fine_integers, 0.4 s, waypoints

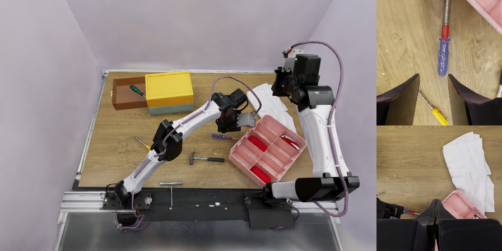R 368 -289 340, 81 3 -58, 4 -100 0, 0. L 319 -135 96, 6 -39 -92, -99 12 -11, 38. Camera -156 50 961, 49 -1 -87, 0 -100 1
36767,-28947,34016,-27781,-551,-14306,0,31937,-13483,9612,18858,-21824,4977,3767

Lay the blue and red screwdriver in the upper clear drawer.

36767,-28948,34013,-27796,-550,-14282,0,30871,-13865,8356,18273,-21817,4245,3720
